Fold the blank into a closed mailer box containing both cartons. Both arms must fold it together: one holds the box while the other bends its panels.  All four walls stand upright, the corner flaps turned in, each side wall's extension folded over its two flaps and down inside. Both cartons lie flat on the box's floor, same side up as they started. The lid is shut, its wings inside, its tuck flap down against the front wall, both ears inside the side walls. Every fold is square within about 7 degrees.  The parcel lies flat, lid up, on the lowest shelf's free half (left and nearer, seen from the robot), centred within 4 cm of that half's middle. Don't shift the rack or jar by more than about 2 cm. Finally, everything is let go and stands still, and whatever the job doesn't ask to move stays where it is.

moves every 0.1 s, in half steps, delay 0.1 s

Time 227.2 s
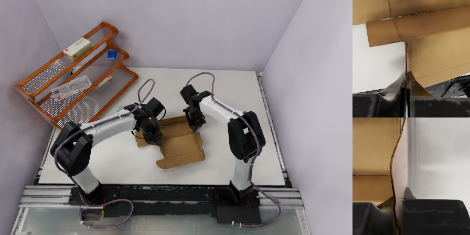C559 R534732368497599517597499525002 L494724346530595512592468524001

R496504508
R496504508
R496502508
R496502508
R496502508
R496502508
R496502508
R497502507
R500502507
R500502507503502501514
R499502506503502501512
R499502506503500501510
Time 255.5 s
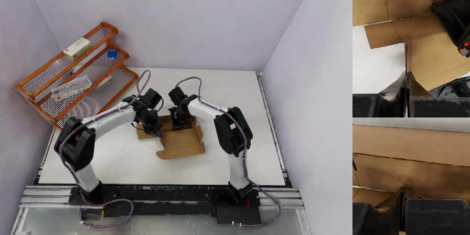C559 R510739372471595514595526520004 L495721356535592516590462523001

R509436496499496488500 L479522468488502511500
R510428501501496494500 L475524466486502512500
R511422505 L475526466486502512500
R512418511 L475526466486502512500
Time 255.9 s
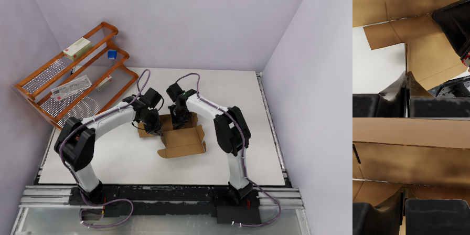C559 R510734371477597511596521520004 L496721356536592517589461522001

R513412516507496500500 L476524468486502512500
R517402522508496502500 L479520468488502511500
R526392528508496502500 L479520468488502511500
R539392537508498502500 L481518472487502509500
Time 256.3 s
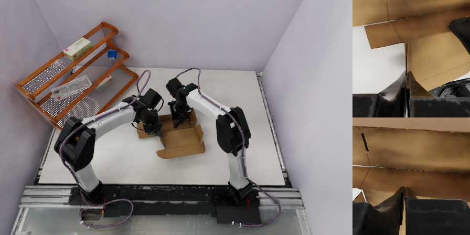C559 R511726372478597509596520520004 L494722356534593516590463523001

R549398535507498500500 L486512478490502507500
R563422530512496489500 L492504488495502503500
R574442525514496478500 L496504491
R584460529519494471500 L496504491
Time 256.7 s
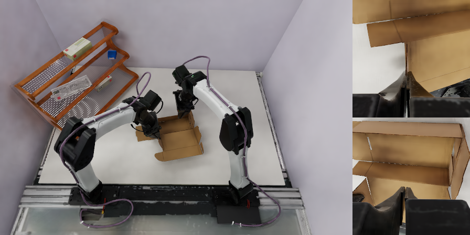C559 R517714377478597512596519519004 L493724354531594513591466524001

R588462535524496467500 L496504493
R572464536524496475500 L496502493
R568464537524496482510 L497502495
R560466532519496490510 L498502494
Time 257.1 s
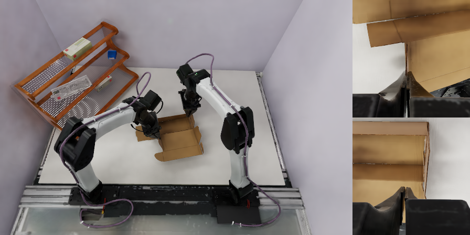C559 R526715380491598515598506521005 L493724354531594513591466524001

R558468529519496492508 L498502497
R548466526518498495500
R540464524518496498514
R529458526520496501514
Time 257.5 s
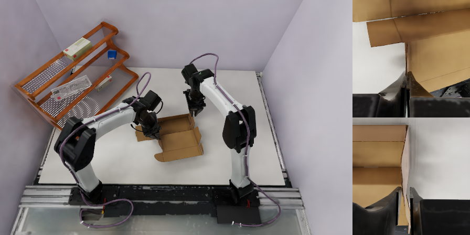C559 R533716381496599515598501521016 L493724353531594512591467524001

R528460524520496501510
R528460524520498501500
R528460524521498503500
R527458526521498503500
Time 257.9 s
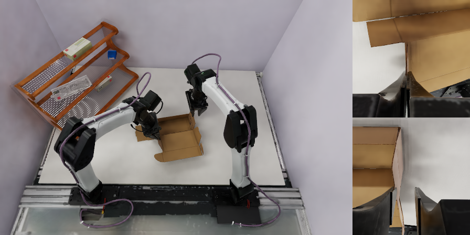C559 R536717382496599515598501522027 L493724353531594512591467524001

R525458524521498503500
R518456524521496503500
R513456520519496504500
R509454518518496502500
